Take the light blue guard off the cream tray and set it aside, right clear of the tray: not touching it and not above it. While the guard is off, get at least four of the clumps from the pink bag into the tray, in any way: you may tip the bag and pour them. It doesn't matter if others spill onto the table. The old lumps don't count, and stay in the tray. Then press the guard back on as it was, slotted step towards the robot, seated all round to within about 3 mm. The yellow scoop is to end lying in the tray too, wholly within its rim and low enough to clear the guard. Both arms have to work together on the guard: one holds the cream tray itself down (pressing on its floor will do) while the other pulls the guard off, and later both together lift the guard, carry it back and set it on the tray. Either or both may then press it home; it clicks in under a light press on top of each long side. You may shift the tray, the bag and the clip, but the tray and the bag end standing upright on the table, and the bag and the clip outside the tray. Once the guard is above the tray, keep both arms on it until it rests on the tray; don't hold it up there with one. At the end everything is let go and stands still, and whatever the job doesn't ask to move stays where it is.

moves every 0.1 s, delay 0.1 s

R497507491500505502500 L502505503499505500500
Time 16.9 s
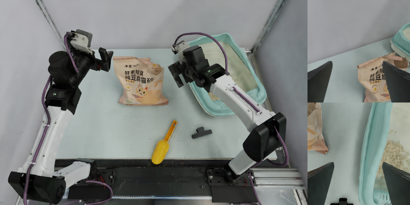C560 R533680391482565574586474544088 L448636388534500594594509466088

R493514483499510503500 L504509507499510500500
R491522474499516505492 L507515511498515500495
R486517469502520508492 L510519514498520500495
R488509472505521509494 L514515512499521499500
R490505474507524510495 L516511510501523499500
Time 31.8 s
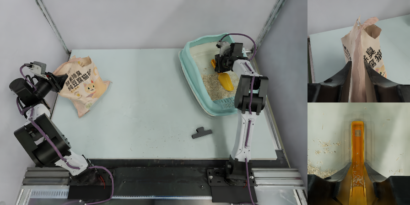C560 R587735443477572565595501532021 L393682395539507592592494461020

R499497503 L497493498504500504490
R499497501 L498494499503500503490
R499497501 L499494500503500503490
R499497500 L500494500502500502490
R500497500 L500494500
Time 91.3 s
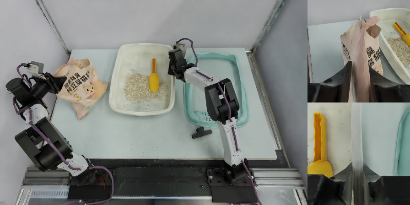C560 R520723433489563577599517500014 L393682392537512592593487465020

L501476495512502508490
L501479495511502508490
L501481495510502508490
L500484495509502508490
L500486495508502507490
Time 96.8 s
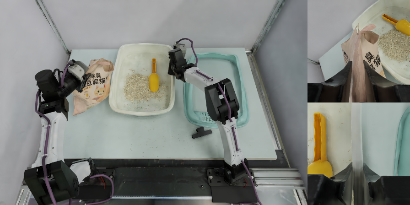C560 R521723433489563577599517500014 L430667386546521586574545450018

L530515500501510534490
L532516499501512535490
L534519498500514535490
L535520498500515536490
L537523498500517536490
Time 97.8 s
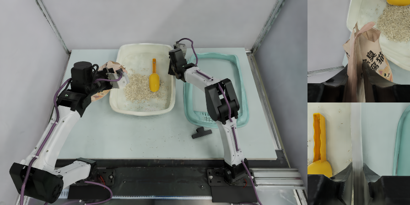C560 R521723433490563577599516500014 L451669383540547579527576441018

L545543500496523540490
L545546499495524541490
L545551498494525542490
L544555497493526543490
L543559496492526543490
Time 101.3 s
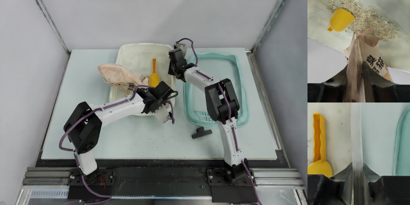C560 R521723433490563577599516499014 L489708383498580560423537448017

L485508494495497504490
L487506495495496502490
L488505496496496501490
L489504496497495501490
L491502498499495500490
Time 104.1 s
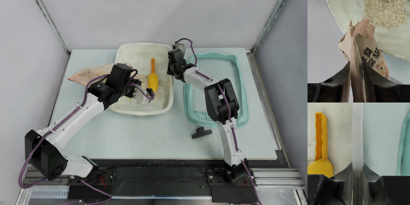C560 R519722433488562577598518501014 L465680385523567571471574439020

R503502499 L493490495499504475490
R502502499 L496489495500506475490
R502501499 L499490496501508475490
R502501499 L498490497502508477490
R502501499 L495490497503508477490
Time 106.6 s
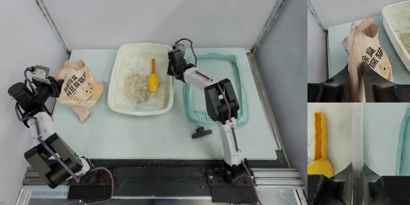C560 R519723433488563577598518501014 L392679385524513596597506475017

L506489504508512500490
L503489504507511500490
L503489504507510501490
L504490504506509501490
L504490504506509502490
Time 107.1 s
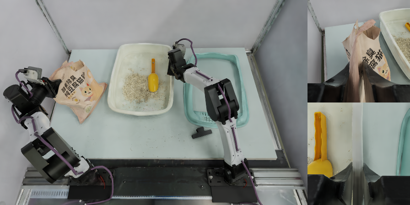C560 R519723433488563577598518501014 L389679385524510596597498476017

L504490505506509501490
L504490505506510502490
L507490505506510503490
L511489505506511505490
L514489504506512507490
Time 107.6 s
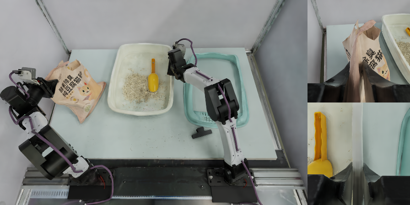C560 R519723433488563577598518501014 L385679385522509597597491479017

L515489504506512508490
L515489504506512508490
L515489504506512508490
L514489504506511508490
L514489503506510508490
L512490502506509507490
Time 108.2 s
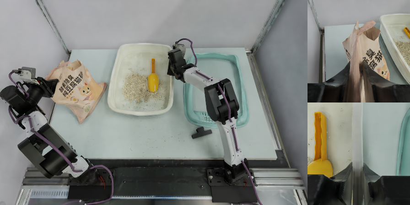C560 R519723433488563577598518501014 L387679386526508596596492474017

L508490501505506506490
L504491501504503505490
L502491501504502504490
L500491501503500503490
L498492501503499502490
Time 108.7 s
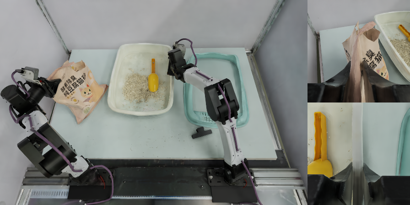C560 R519723433488563577598518501014 L389679386532507595595496468017

L497492502502498502490
L497492502502498501490
L497492501502498502490
L497492501502499501490
L497493501502499502490
L498493501
L499493501
L498493501
L498493501
L498493501
L499493501
L498493501
L498493501
L498494501
L499494501
L500495500
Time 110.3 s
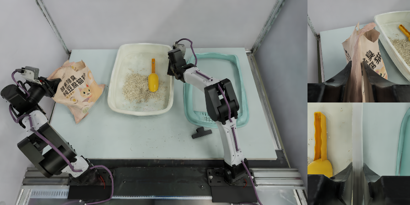C560 R519723433488563577598517501014 L389678386532507595595497469017

L501496500
L501496499
L501496500
L501496500
L501496500
L501497499
L501497499
L501497499
L500497500
L500498500
L500498500
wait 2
R500500501500500500540 L500499499501500500540
R500500501500500500540 L500499499501500500540
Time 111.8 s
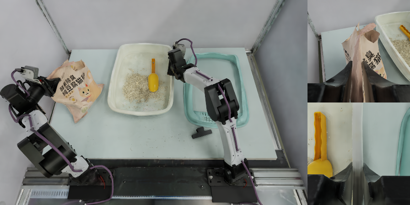C560 R519723433489563577599517501015 L388677387531506595595498469018

R499500501500500500540 L501501499500500499540
R497503500499499501511 L504527497492500492509
R496505499499499501507 L502546498486500487505
R496506499 L502549499485500486500
R496506499 L502545499486500487500
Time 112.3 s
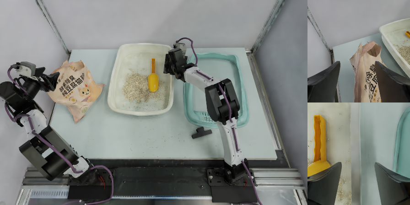C560 R520721433490562578599516500060 L388667387531498595595512470061

R496505499 L502532498489500490500
R496505499 L502517498493500494500
R497496498 L501496494497500497500
R498487497 L501482491
R500472495 L500463485
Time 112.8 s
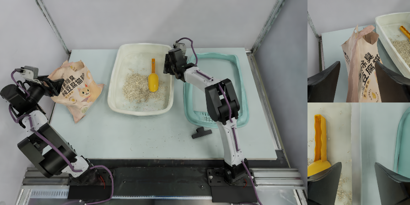C560 R520722433489562578599516500060 L388678386531506595595497469061

R501456493 L502443480502501503500
R509445491501500499500 L509428477504501505500
R517439488503500498500 L517427476504502505500
R526454487503501496500 L533454483502502505500
R533473487503501494500 L543478491500501505500
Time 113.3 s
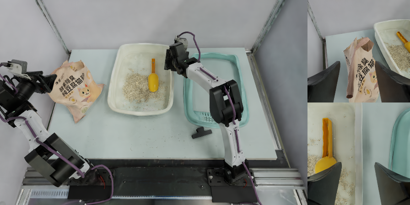C560 R522709431489561578599516501060 L389660380528506596596497472061

R537494487501502492500 L548497498498499505500
R529509489499501492500 L536503501498498504500
R527509493501501492500 L529508503498495504500
R526502494503501492500 L527510505499493505500
R531497493505501492500 L534513507499493506500
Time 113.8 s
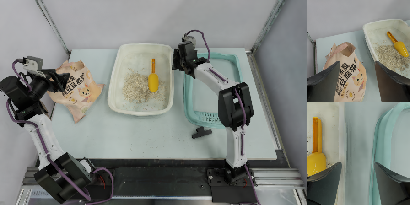C560 R532707426493562578599510500060 L405659379530509595595499470061

R527490497506502494500 L530507505501494506500
R528488498507502494500 L526502505502493507500
R528490498507502493500 L525503506503491507500
R531496494506502492500 L531506508502492508500
R527497496505502493500 L525503506503493507500
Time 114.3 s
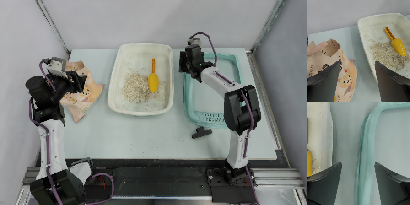C560 R542706423498560580600503500060 L423666381529515594596501471061

R528495497506502493500 L521499506504491507500
R529494497506502493500 L522499507504490507500
R532496494506502492500 L530500508505491507500
R527495496505502493500 L525496507506493506500
R527494497506502493500 L520495509507490506500
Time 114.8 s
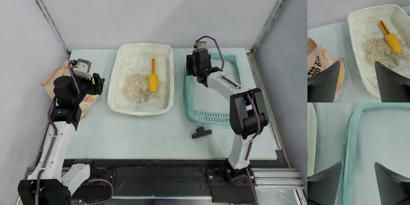C560 R551707420503557582600496499060 L437672382527521594596505472061

R527494496506502493500 L521495512507490505500
R531497493506502492500 L530497513507490505500
R527496495505502493500 L524495511506492504500
R528495496505502493500 L522494511507490503500
R528495497506501493500 L523491512508490502500
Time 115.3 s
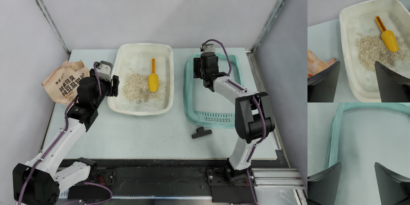C560 R560707418507554584599490498060 L450678384522525594596513475061

R531498494505501492500 L531491513508491502500
R526498495505501494500 L528489511508493500500
R525496496505501494500 L526485512508492499500
R524496495505500494500 L529479514510491498500
R527497493505500493500 L537478515510491497500
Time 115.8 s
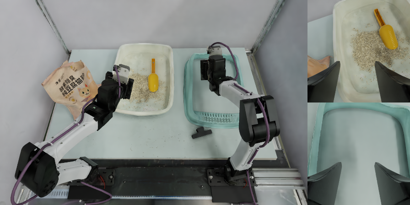C560 R570707416513550585598483495060 L461686386515530594595521478061

R523497495505500494500 L534476514510493496500
R523497495505500494500 L531477514510492496500
R523498496505499493500 L532477514510491495500
R526499493505500493500 L540478515510492495500
R522498495504500494500 L536480512509494495500
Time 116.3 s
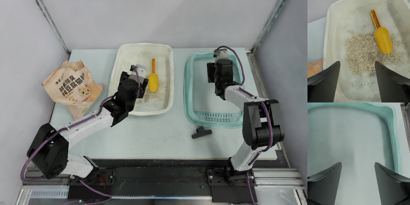C560 R580708413518546587597476493060 L475689389509530595595527482061

R521497496504499494500 L535482511508493495500
R520497497505499494500 L535481512508492495500
R523499495505499494500 L542482514508492495500
R520500495504499495500 L537484510507494495500
R518500497504499496500 L535487509506494495500
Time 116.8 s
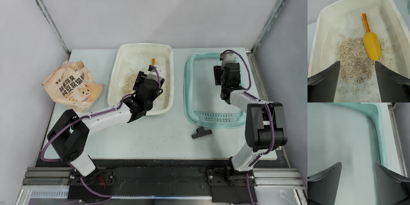C560 R589708410522543588595470491060 L489693392505529596594531486061

R517499498504498496500 L535487510506493495500
R518501497504498496500 L543488511505492496500
R516501497503499496500 L537490508504494497500
R514502498503499497500 L535495505503494498500
R513502499504498497500 L533496506503493499500
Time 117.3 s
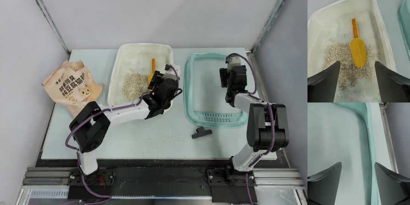C560 R597709409524540588594466490060 L504695395502528596594532489061

R514504498503498497500 L541496508503493499500
R513506498502499498500 L535496506503494498500
R511507499502499498500 L534501503502495499500
R509509501 L532502503502494499500
R510513500 L539501506503493499500
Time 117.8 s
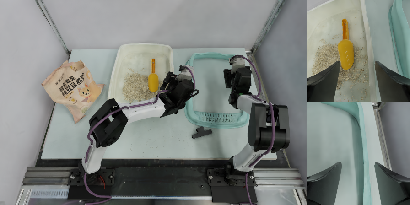C560 R602709408525537590593464489060 L517700397497528596593535492061

R509514500 L532500504503494499500
R508518500 L530507502502495500500
R508522500 L528511501502495500500
R508524499498498500500 L532511505503495498500
R508523499498498500500 L528509503503496498500
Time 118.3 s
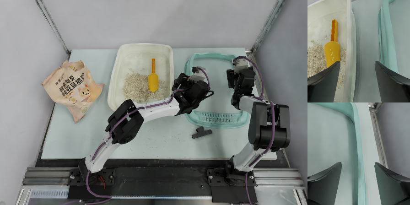C560 R605710408525535590592464488060 L530706400494528596593536495061

R506521499 L523510500502497498500
R505518500 L518506499503497498500
R504517500 L517501501504497496500
R504518500 L516499501504497496500
R503518499 L514498500504497497500
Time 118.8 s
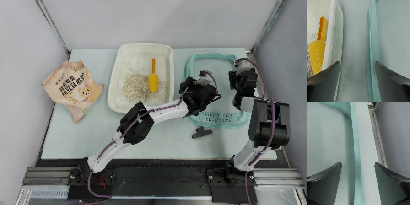C560 R608712408525534591593464488060 L538715402493529595593538495061

R502518499 L512496499503497497500
R502517498 L510494499504497497500
R502517498 L509494499504497497500
R502518498 L509494499504497497500
R502518498497499500500 L510494499504497497500
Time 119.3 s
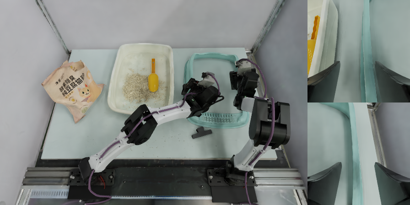C560 R609713409525534591593464488060 L541719402493529595593538496061

R501518498497499500500 L509493499503497497500
R500517498497499500500 L506491498503497497500
R500517498 L504489497503497497500
R500516498 L503488497504498497500
R500516498 L503487498504498496500
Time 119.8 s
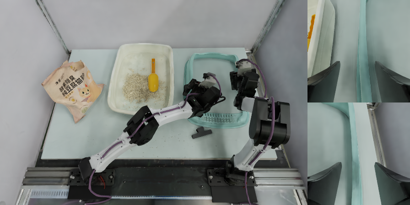C560 R610713409525534591592464488060 L543721402492530595592538496061

R500515498 L503486498504498496500
R500509499 L504487498504498496500
L503488499503498496500
R500497501 L503489500503499497500
R500497501 L502491502502499497500
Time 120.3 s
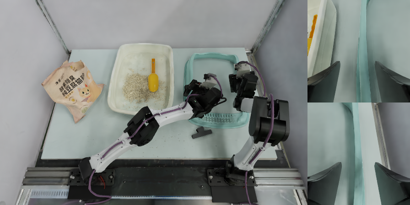C560 R610718408524537590593464490060 L543719401491528596593537498061

L500494502
L500496502
L500498501
hold
hold
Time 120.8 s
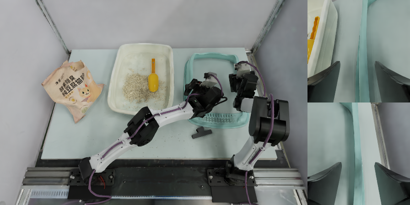C560 R610717408524536590593464490060 L544717402491526596594535499061

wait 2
R502505502 L499508501
R505511503 L498514503
R508519505 L497523505
R509525506 L496531506
R508523507 L494537506498501503500
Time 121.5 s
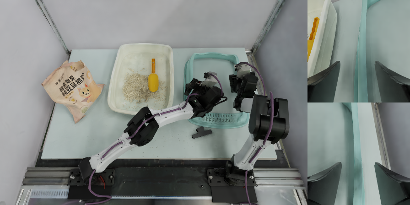C560 R611721408524537590593464490060 L545717402492525596594533500061

R504512506 L493534506498501504500
R503506507503499499500 L493534507498502504500
R503502507503499499500 L494534506498502505500
R504505507 L494534505497502505500
R504508506 L495532505497502505500
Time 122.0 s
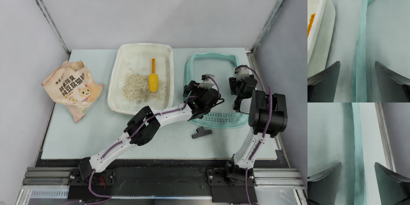C560 R613727410524537590593464490060 L543722403491524597595531501061

R504507506 L495532505497502506500
R504505507 L495533504496503506500
R504504508 L494535504496503506500
R503501508 L494532503496503506500
R502498508 L495529503496503506500
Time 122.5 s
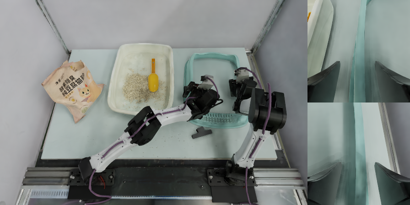C560 R614732409524539589593464490060 L543725404491524597595531501061

R502494508503499500500 L496526502496503506500
R502493508503499500500 L496525502496503506500
R502494507 L496524502497503506500
R501495507 L495524502497502506500
R501497505 L495523501497502506500
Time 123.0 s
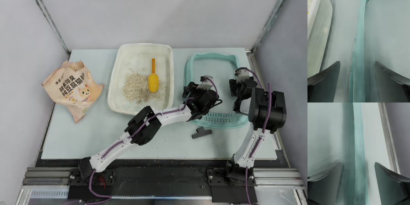C560 R615731410524537590593464490060 L543727405492524597595532500061

R500499502 L496517501497501505500
L499507500
hold
L501496499
L501496499
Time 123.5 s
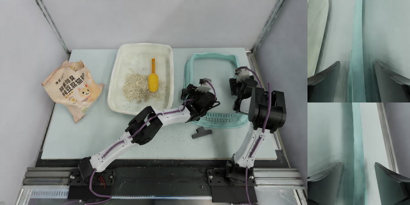C560 R615731412523536590593464490060 L541733405491526596593536498061

L501497499
L501496499
L501497499
L501496500
L501497500
L501497500
L501497500
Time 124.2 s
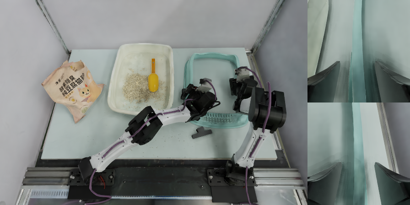C560 R615731412523536590593464490060 L541732405491527596593537498061

L501497500
R500500499500501500460 L501497500501500498460
R500500500500500500460 L501497500501500498460
R500500499500500500460 L501497500501500498460
R500500500500500500477 L501497500501500498477
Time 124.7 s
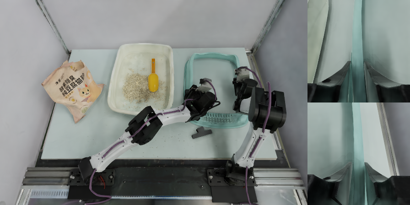C560 R615731412523536590593464490018 L541732405491527596593537498019

R500500500500500499482 L501497500501500498482
R497502499499500500492 L503498500500501498491
R498502499499500500491 L504499499500502498491
R499502499499500500491 L503499500500502498491
R497489499 L501485499
R495475498500500500491 L498472499501501499491
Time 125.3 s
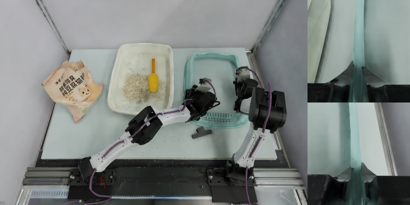C560 R616730411525536590592463489009 L541732405490526596593537499010

R492453497 L494450498
R489433497502500501491 L492430498502500499491
R486416499504499501491 L489414498503500498491
R486430504506498501491 L490427499503499498491
R483433505505498502491 L487428499503498499491
